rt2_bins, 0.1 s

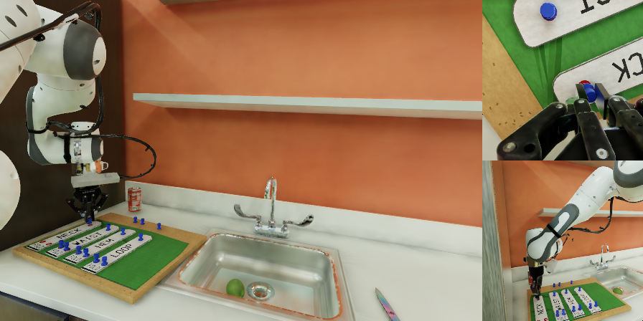R 543 381 163, 0 0 -100, -89 45 0, 12. Camera -78 -368 532, 95 28 -16, 29 -96 5

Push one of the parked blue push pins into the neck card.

0 128 128 126 128 128 128 254
